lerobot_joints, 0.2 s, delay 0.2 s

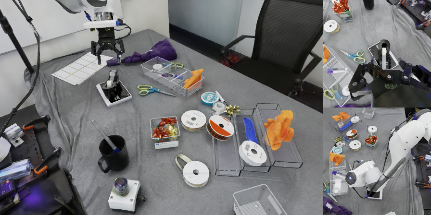R joints 23 34 -2 -97 -15 106 -24, 540 148 147, -29 -39 -87, -78 63 -2, 87. Camera 269 -716 624, 39 64 -66, 82 -58 -7
{"j1.pos": 23.4, "j2.pos": 34.1, "j3.pos": -2.1, "j4.pos": -97.2, "j5.pos": -14.6, "j6.pos": 105.8, "j7.pos": -23.8, "grip.pos": 99}

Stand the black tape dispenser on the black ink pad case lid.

{"j1.pos": 23.2, "j2.pos": 33.5, "j3.pos": -2.1, "j4.pos": -97.8, "j5.pos": -13.6, "j6.pos": 106.2, "j7.pos": -25.3, "grip.pos": 100}
